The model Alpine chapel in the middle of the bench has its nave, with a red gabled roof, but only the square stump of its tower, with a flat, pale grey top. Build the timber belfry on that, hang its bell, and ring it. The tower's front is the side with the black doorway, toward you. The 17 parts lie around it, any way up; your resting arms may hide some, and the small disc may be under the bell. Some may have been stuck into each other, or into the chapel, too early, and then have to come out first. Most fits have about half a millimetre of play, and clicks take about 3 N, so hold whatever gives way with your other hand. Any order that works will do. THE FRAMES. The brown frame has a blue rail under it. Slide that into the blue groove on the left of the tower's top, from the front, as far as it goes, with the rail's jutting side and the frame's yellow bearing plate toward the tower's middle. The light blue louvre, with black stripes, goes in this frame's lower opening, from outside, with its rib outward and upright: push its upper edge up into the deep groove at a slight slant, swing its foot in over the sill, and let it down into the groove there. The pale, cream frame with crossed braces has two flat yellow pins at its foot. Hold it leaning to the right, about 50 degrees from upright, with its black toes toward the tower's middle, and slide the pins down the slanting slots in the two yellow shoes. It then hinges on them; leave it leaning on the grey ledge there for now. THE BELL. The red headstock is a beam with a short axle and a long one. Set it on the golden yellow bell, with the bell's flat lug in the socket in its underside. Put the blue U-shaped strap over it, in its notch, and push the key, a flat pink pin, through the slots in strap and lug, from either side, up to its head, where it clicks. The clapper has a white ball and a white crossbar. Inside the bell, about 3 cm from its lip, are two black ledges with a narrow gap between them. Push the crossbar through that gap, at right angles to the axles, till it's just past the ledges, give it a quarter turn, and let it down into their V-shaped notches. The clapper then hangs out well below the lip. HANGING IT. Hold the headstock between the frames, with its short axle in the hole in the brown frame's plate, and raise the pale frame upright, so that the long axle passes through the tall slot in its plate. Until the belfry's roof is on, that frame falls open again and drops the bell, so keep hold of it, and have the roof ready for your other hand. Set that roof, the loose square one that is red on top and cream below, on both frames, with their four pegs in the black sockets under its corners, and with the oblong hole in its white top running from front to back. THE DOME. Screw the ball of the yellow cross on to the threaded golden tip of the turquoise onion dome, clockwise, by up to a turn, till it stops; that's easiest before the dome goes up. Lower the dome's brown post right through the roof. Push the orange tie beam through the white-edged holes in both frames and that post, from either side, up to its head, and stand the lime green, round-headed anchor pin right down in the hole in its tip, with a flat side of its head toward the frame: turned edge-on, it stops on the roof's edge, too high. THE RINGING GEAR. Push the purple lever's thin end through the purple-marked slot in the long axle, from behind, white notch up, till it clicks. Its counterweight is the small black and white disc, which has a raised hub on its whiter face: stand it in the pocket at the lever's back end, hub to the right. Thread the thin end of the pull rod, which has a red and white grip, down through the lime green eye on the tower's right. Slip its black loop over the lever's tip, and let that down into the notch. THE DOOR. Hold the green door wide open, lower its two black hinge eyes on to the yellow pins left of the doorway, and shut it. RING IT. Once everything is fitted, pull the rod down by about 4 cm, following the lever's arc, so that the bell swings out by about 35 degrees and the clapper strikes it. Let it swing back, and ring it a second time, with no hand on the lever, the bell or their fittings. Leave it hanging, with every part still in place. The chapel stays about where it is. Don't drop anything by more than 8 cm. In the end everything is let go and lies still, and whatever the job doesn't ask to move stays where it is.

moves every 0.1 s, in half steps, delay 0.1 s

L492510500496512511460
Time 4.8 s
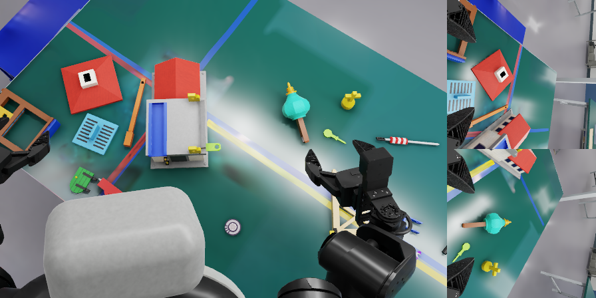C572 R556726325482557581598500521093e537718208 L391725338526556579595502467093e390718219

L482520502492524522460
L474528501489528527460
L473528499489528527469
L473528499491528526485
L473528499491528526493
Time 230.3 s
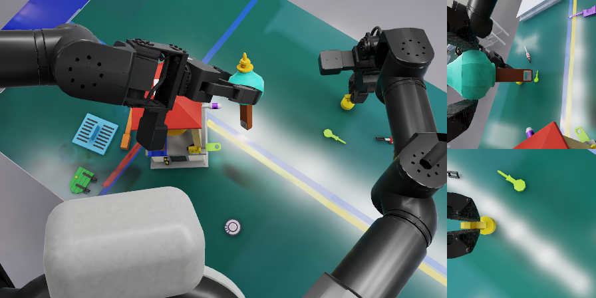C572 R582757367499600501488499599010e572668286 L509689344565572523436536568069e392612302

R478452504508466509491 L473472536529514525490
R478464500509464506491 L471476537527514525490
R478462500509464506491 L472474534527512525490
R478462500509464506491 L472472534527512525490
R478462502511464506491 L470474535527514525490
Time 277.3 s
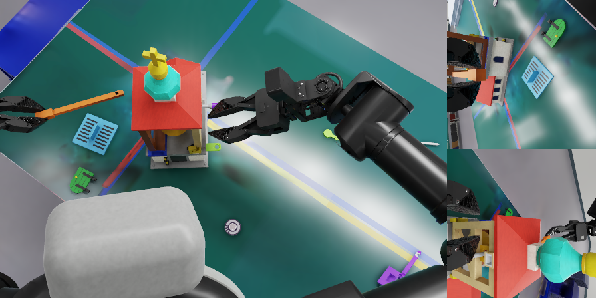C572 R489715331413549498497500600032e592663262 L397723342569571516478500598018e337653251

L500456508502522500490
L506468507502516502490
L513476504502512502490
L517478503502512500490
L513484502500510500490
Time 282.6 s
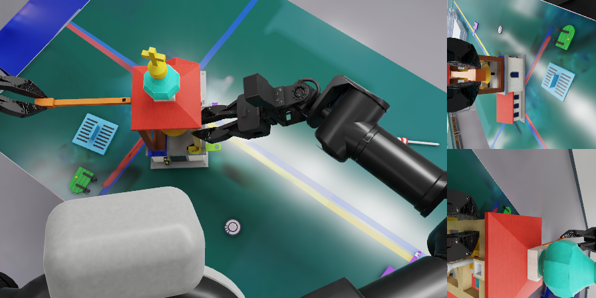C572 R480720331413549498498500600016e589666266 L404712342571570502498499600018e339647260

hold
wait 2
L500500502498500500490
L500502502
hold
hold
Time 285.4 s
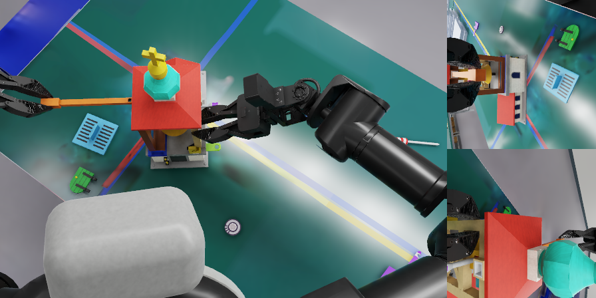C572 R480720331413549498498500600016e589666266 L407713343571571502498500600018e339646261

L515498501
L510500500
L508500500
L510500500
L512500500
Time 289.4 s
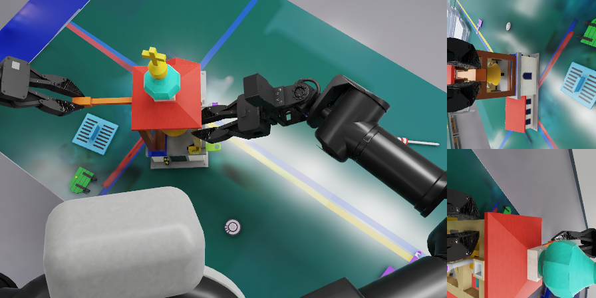C572 R480720331413549498498500600016e589666266 L424713343571571501498501600018e342642269

L512500500
L512500500
L514500499
L514500499
L513500502
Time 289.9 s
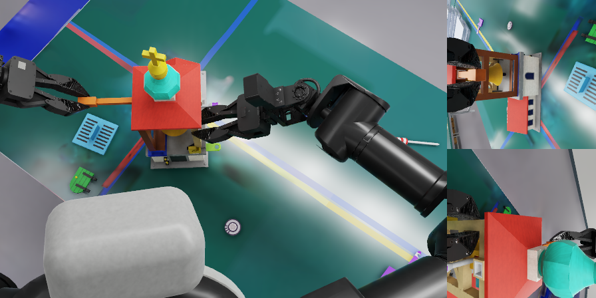C572 R480720331413549498498500600016e589666266 L427713343571571501498501600018e343641270

L512500500
L512500500
L512500500
L513500502
L515500501
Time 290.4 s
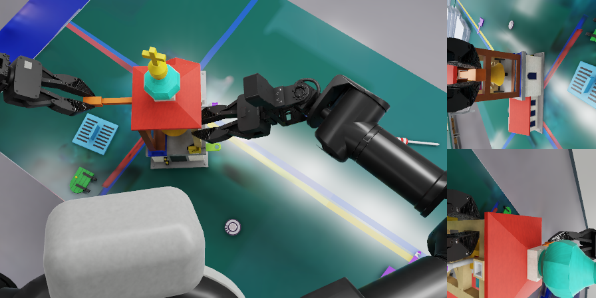C572 R480720331413549498498500600016e589666266 L429713343571571501498501600018e344640272

L514500499
L512500500
L512500500
L508500500
hold
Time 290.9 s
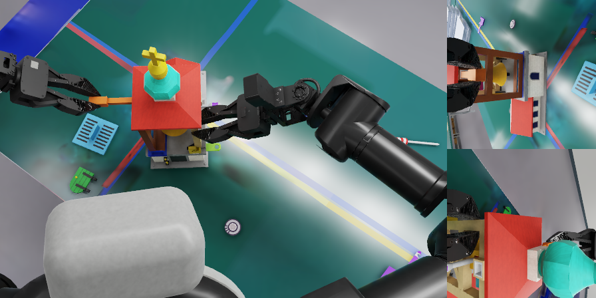C572 R480720331413549498498500600016e589666266 L432713343571571501498501600018e344640273

hold
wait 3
L504500501
L508500500
L510500500
L510500500
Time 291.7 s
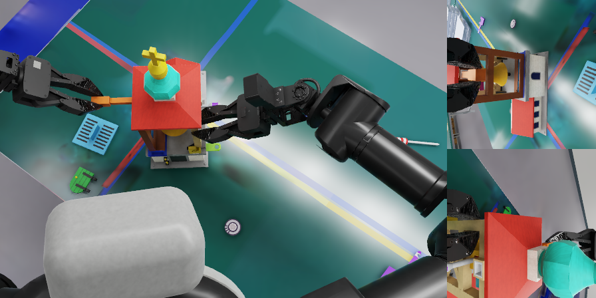C572 R480720331413549498498500600016e589666266 L434713344571571501498501600018e345639274

L510500500
L510500500
L510500500
L510498500
L508498500
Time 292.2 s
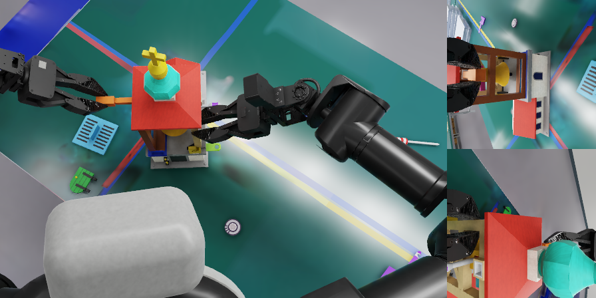C572 R480720331413549498498500600016e589666266 L436713344571571501498501600018e346639275

L508500500
L510500500
L512500500
L512500500
L512500500
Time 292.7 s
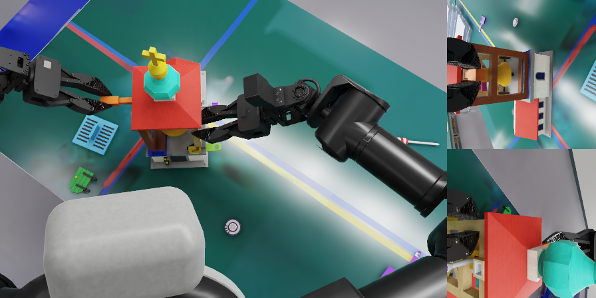C572 R480720331413549498498500600016e589666266 L438713344571571501498501600018e347638277

L512500500
L512500500
L512500500
L510500500
L510500500
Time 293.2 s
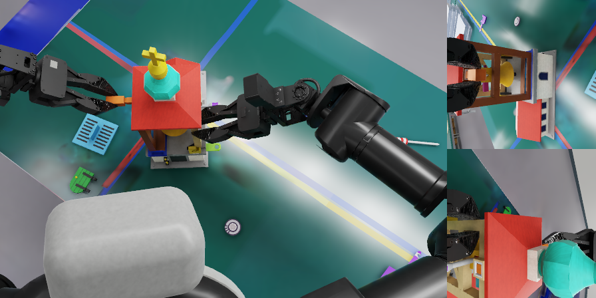C572 R480720331413549498498500600016e589666266 L442713344571571501498501600018e348637278

L512500500
L512500500
L512500500
L512500500
L512500500
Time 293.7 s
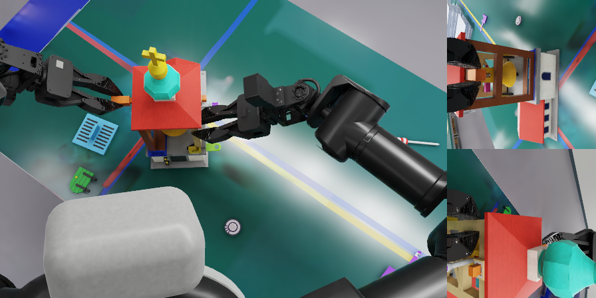C572 R480720331413549498498500600016e589666266 L445713344571571501497501600018e349637280

L510500500
L508498500
L504498499
hold
L500500500
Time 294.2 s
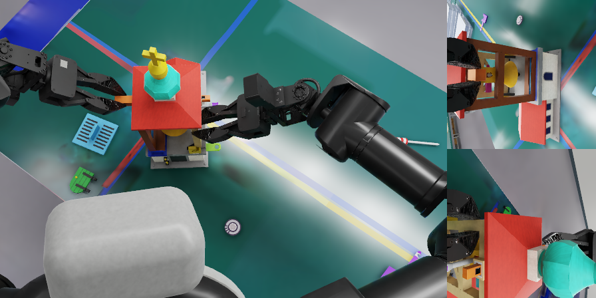C572 R480720331413549498498500600016e589666266 L445713344571571501497501600018e349636281

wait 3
L500500500500500500522
L500500500500500500522
L500500500500500500520
L498502500500500500509
L498500500
L498502500
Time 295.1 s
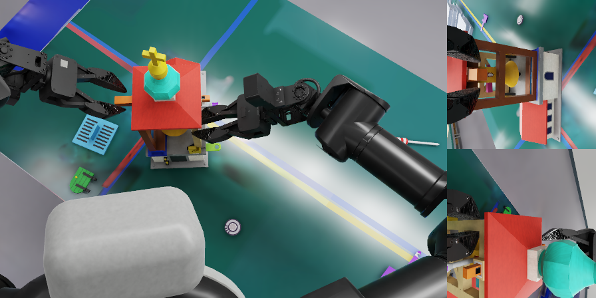C572 R480720331413549498498500600016e589666266 L446712344571570501498501600039e349636281

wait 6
R500500502500500500515
R500500500500500500515
R500500500500500500513
R502506500500500498506
R502506500
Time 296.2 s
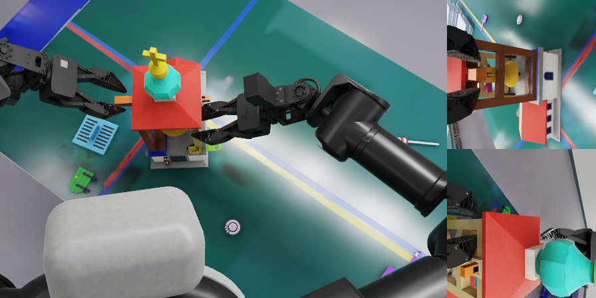C572 R480720331413549498498500600029e589666266 L446712344571571501498501600039e349636281

R502504498
hold
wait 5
R516492501 L484482499
R533484502500502498500 L467466498
R550488506498506492518 L448462504502500508500
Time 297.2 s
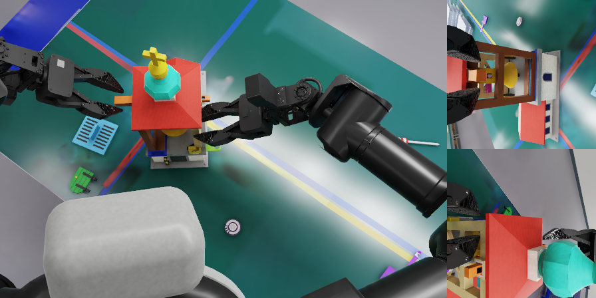C572 R484719331414550499498500600030e590665265 L442710344571571501498502600039e348636279

R555494507500508488518 L436470505501500516500
R544498505500506490515 L448476504501500514500
R546510507499508486506 L448486504501500514500
R555522509498510480500 L436496505502500518500
R555522509498512480500 L436496509502498518500
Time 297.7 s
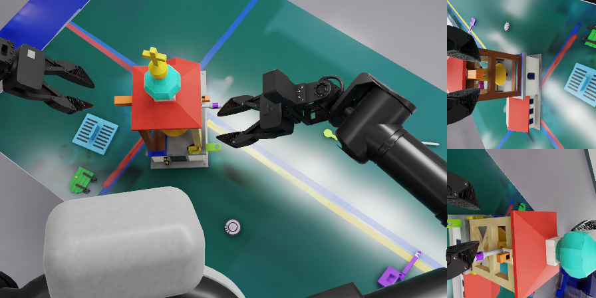C572 R497722333421562504506501600048e593660260 L426706344559581500498501600039e346634274

R551522510498512480500 L436494509502498518500
R555528509498512478500 L430496508500500518500
R551526510498510480500 L434496507499500516500
R551528508498512480500 L434498507502498518500
R555532509498512478500 L432498506502498520500
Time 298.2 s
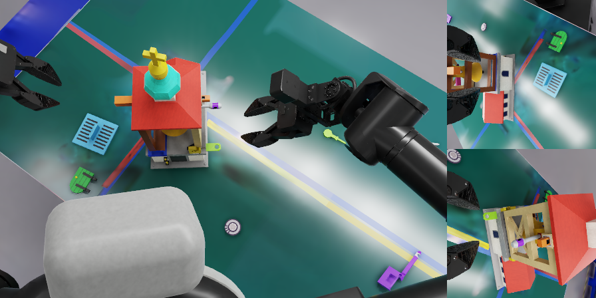C572 R511729335435575511518501598048e595657258 L409706346545589500497501600039e344633271

R551528508498510480500 L438496504501500516500
R551530510498512480500 L468496504500500508500
R557534511498514478500 L491498504
R551528508496512480500
R549528509496510480500
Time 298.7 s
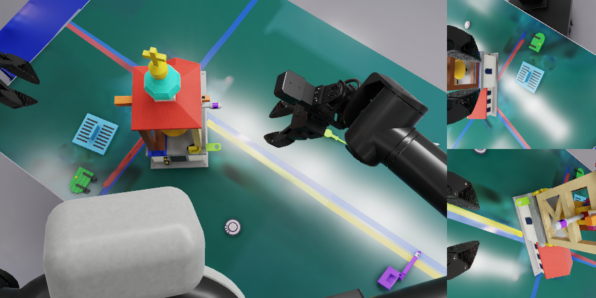C572 R526737338452587515529500596048e595656258 L401706346538592500497501600039e344633269

R553532512498512478500
R547530509498512482500
R549530511498510480500
R557534511497512476500
R549530511496512480500
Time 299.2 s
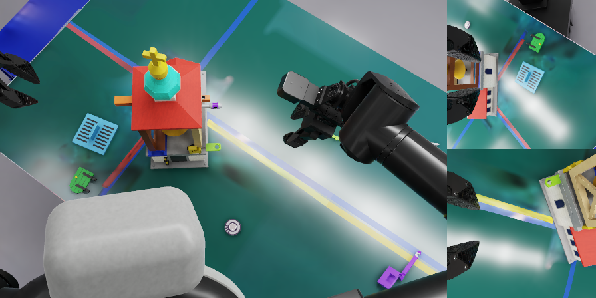C572 R540746340472595517538495592048e594657261 L401706346538592500497501600039e344633269

R547530511496512482500
R558534513498512478500
R549532509498510480500
R549532509496512480500
R553534510496512480500
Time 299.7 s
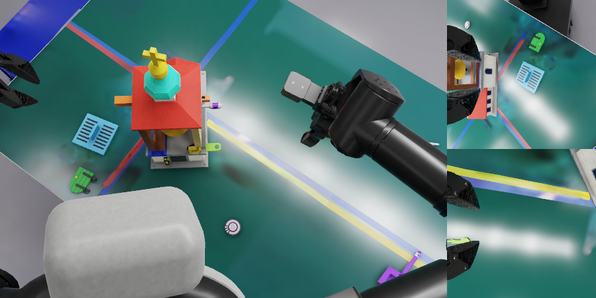C572 R554754343493598516547489587048e591658266 L401706346538592500497501600039e344633269

R549532511498512480500
R538530507499510484500
R526530505498506490500
R523528502496504493500
R519522502496504493500
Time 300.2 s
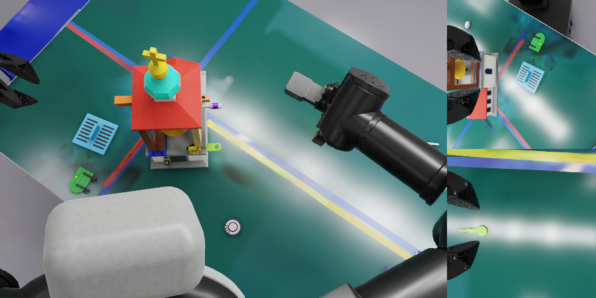C572 R563760344505599515552484584048e588661271 L401706346538592500497501600039e344633269

R513518502499504494500
R511514502499504494500
R510512500
R507512503500502498500
R508512500499502496500
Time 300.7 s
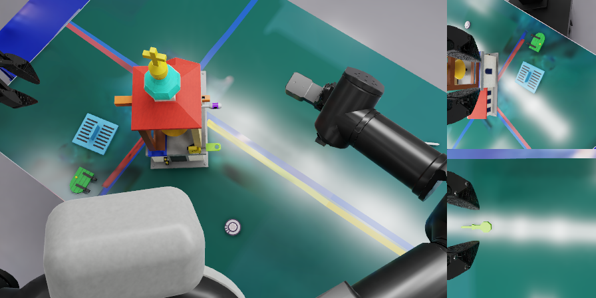C572 R566763345510598514553483583048e586662273 L401706346538592500497501600039e344633269

R506512499
R504510501500502498500
R506508499
R500504498
hold
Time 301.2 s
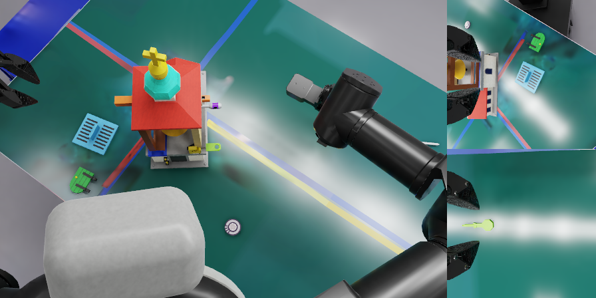C572 R567765345512598514553482583048e585663273 L401706346538592500497501600039e344633269

hold
R501518504498498502500
R503532505497498505500
R506530499
R506524499
R500522502
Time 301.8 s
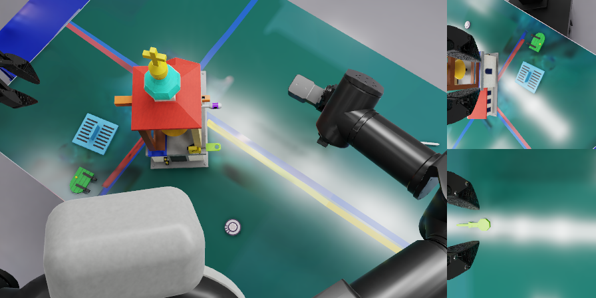C572 R567770346509599513553484583048e584664274 L401706346538592500497501600039e344633269

R502522500
R502518500
R502514500498500500500
R500514500
R500514500
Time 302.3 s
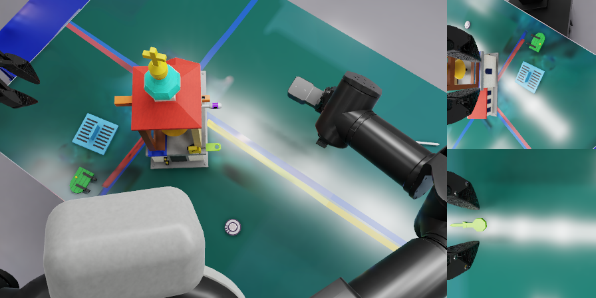C572 R568773347509599513553485583048e583666275 L401706346538592500497501600039e344633269

R500516500
R502510500
R502506500
hold
hold
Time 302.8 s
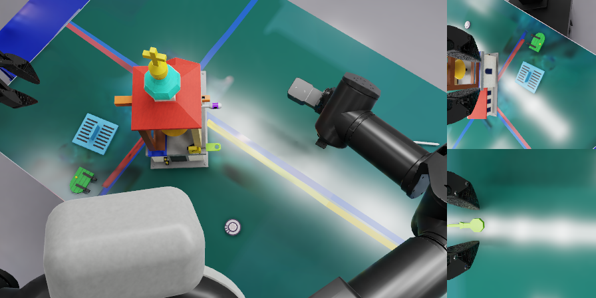C572 R568775347509599512553485583048e583667275 L401706346538592500497501600039e344633269

hold
hold
R500500498500498502460
R500500498500498502460
R502500498498500500461
R498500500500500500480
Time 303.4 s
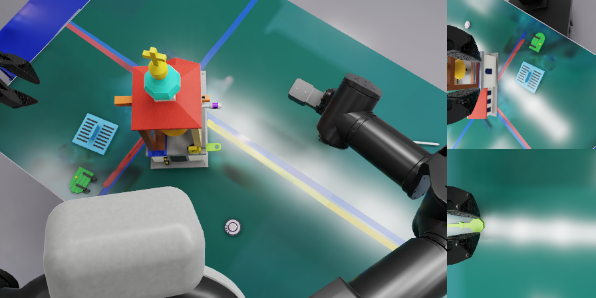C572 R568775347509599512553485584022e583667275 L401706346538592500497501600039e344633269

R498500500500500500480
R500500498500500500480
hold
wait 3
R496468501501498504490
R490438500502498508490
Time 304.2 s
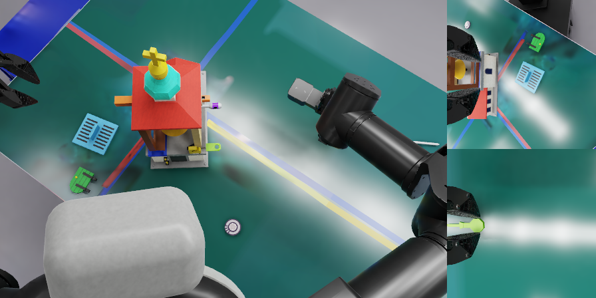C572 R567774345507599511553486584022e584665273 L401706346538592500497501600039e344633269

R469420508506494521490
R447422509511488533490
R442426506511488535490
R440430504509490535490
R434430505509488535490
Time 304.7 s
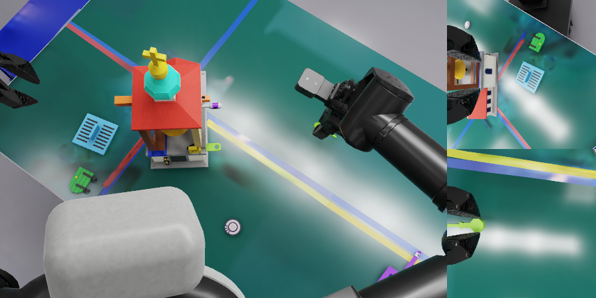C572 R554756346480597517548495588022e591658265 L401706346538592500497501600039e344633269

R438430504511488535490
R436432505511490535490
R437434502509490535490
R435436501509488535490
R437436500509488535490
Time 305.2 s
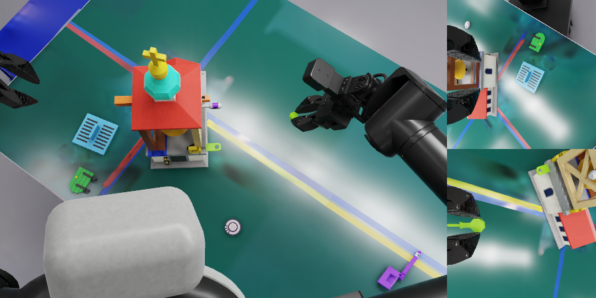C572 R535737346446582520537502593022e595656257 L401706346538592500497501600039e344633269

R439438500509490535490
R441438502509490535490
R441438502509490533490
R439438502509490533490
R437438502507488535490
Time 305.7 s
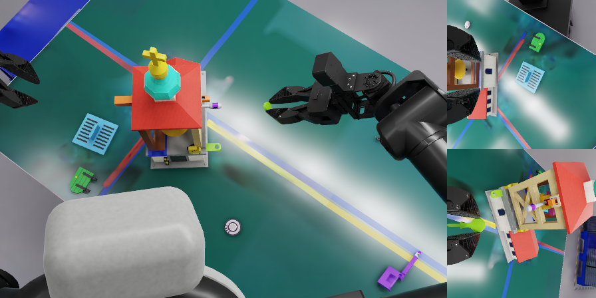C572 R518720346421558519526504596022e596657256 L401706346538592500497501600039e344633269

R437440500507488535490
R437440502509490535490
R437440500509490535490
R435440501507488535490
R435440501507488535490
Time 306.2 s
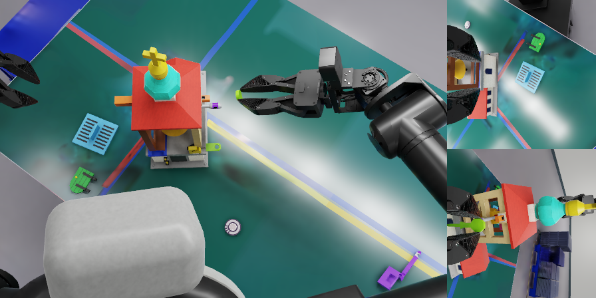C572 R501704345405529513515504599022e593662260 L401706346538592500497501600039e344633269

R435442501509488535490
R434446499507488535490
R453468501505492524490
R474490501502496512490
R488496502502498508490
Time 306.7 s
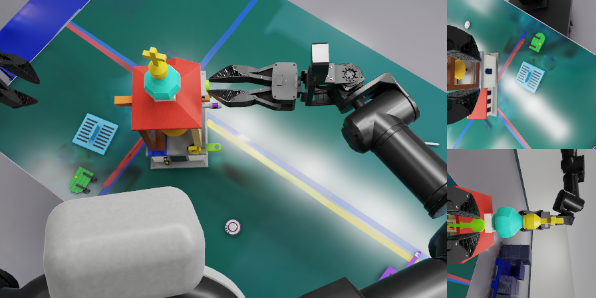C572 R490695345401508507507501600022e589667265 L401706346538592500497501600039e344633269

R488496502501498506490
R488496502501500506490
R488494502503500505490
R488496502501498506490
R493496504
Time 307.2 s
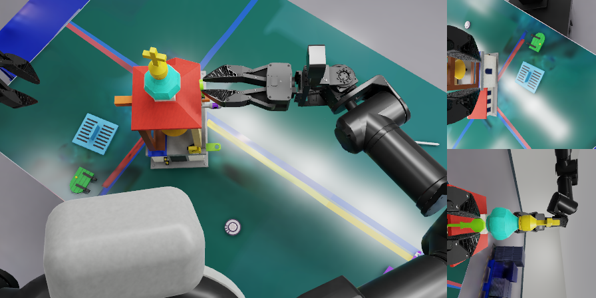C572 R487694345400503505505501600022e587669267 L401706346538592500497501600039e344633269

R499498504
R501498504
hold
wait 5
R504502499502508502490
R508504498503514504490
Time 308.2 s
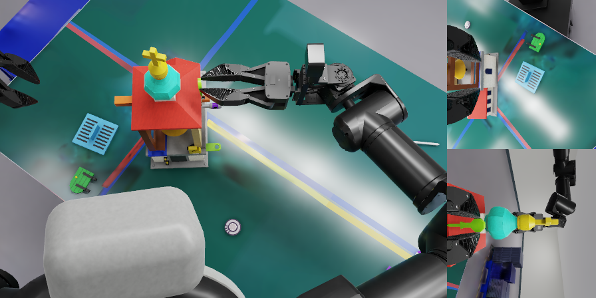C572 R487693346400501509509499600022e587670267 L401706346538592500497501600039e344633269

R505512495500508502490
R501516494
R499514496
R500514498
R500508500
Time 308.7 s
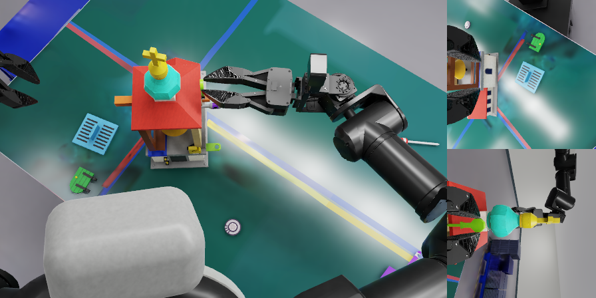C572 R487695345401500511511499599022e588671265 L401706346538592500497501600039e344633269

R500506498
hold
hold
hold
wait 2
R500500500498500498490
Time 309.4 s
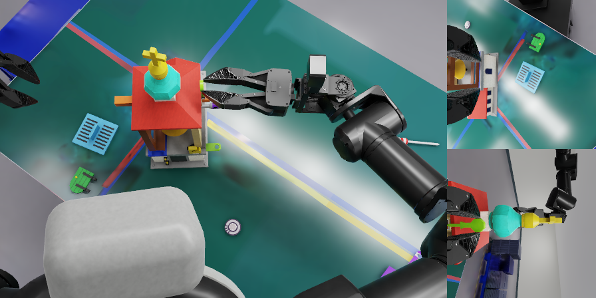C572 R487696345401501511511500599022e588671265 L401706346538592500497501600039e344633269

hold
hold
hold
hold
hold
hold
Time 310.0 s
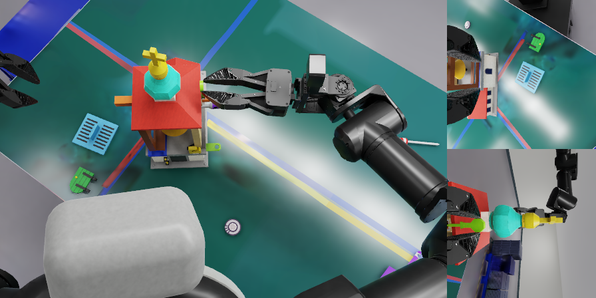C572 R487696345401501511511500599022e588671265 L401706346538592500497501600039e344633269

hold
hold
R498500500
R498502500
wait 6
R500504500
R500506500
R500506500
R500506500
R500506500
R500506498
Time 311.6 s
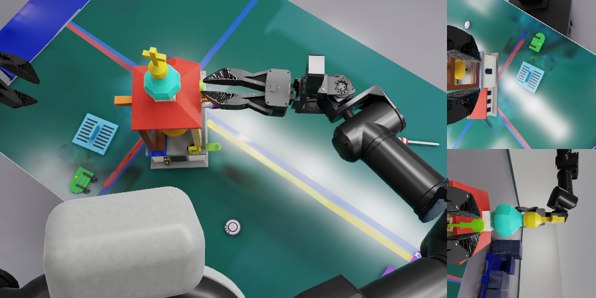C572 R487697345401501511511500599022e588671265 L401706346538592500497501600039e344633269

R500508498
R500512498
R500514498
R500514500
R500512500
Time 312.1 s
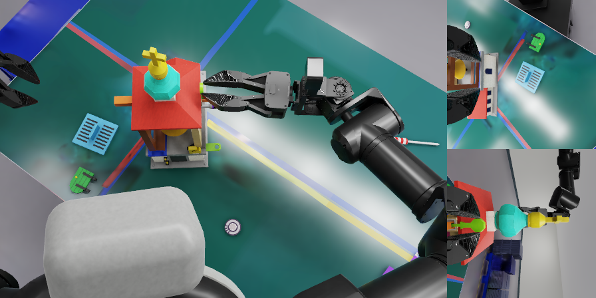C572 R487700345401501511511500599022e587673266 L401706346538592500497501600039e344633269

R500512500
R502514500
R502512500
R500512500
R500512498
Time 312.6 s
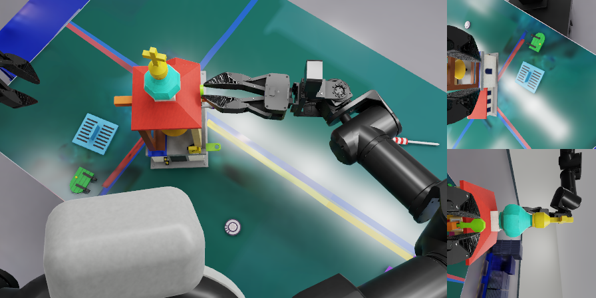C572 R487701345401500511511500599022e586674266 L401706346538592500497501600039e344633269

R500500500
R500500500500500500490
hold
hold
hold
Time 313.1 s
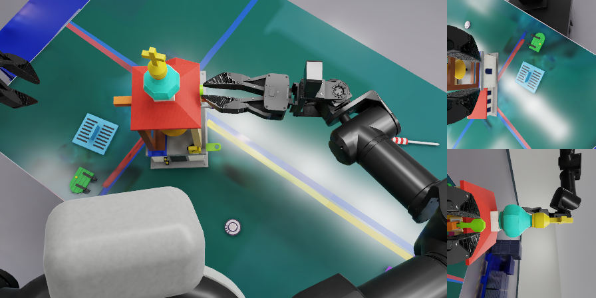C572 R487701345401500511511500599022e586674266 L401706346538592500497501600039e344633269

hold
R500502500500500498490
R500504500499498496490
R500510500
R500514500
R500514500
R500500500500500500490
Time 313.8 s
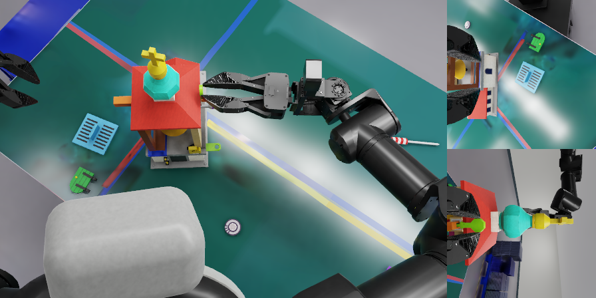C572 R487701345400501510510499600022e586674267 L401706346538592500497501600039e344633269

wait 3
R500504500
R500508498499500496490
R500512498
R500518500
R500518500
R500520500
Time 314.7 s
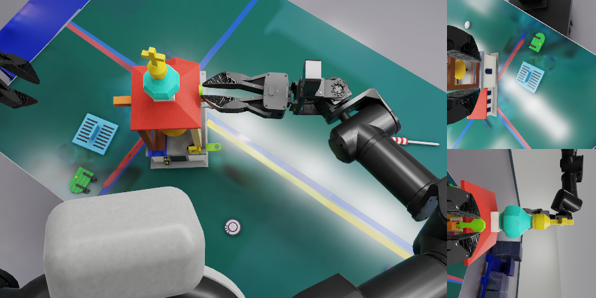C572 R486701345400501509509498600021e586674267 L401706346538592500497501600039e344633269

R500500500500500500490
hold
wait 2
R502506500496500503490
R504510499495500505490
R502512500495500505490
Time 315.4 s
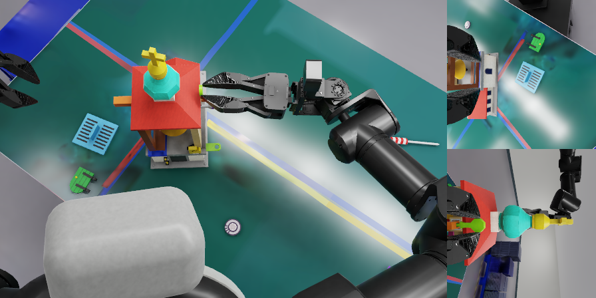C572 R487702345400500509509500600021e585675267 L401706346538592500497501600039e344633269

R500510500
R500510500
R500512500
R502514500
R502516500
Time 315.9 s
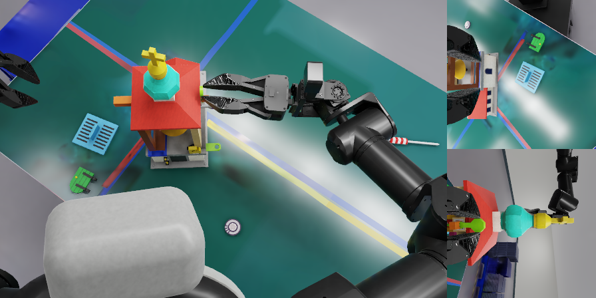C572 R487703345400497509509500600021e584676267 L401706346538592500497501600039e344633269

R502514500
R502514500
R502514500
R502514500
R502514500
R502514500
R502514500
R502514500
R500508500
R500502500500500500490
R500502500500500500522
R500502500500500500522
